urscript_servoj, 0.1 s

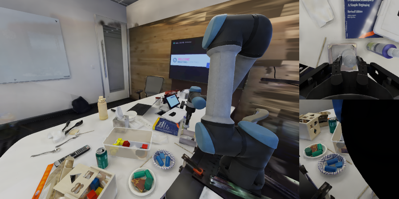R joints -236 -71 136 -161 -88 285, 363 -280 169, 10 -8 -99, 32 -94 11, 38. Camera 75 534 645, 62 -71 -34, -74 -67 3
servoj([-4.1158, -1.2446, 2.3676, -2.8173, -1.5369, 4.9803])
rq_move(141)

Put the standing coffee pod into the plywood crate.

servoj([-4.1066, -1.0747, 2.3568, -2.9617, -1.5560, 4.9772])
rq_move(255)
